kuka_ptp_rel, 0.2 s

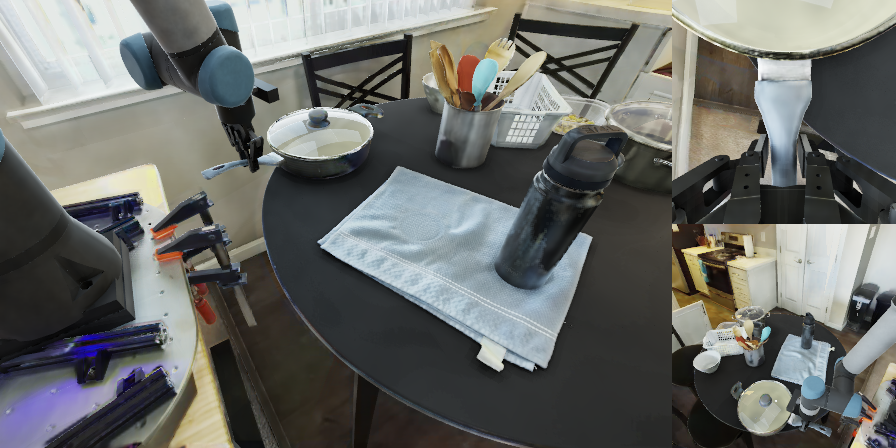R joints -159 -65 138 -163 -90 6, 321 270 81, 0 0 -100, 26 -97 0, 27. Camera 206 -389 484, 32 65 -69, 88 -48 -4

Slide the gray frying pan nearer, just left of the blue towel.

PTP_REL {A1 -0.01, A2 -0.10, A3 -0.02, A4 0.08, A5 -0.01, A6 -0.01}
GRIP(0.3)
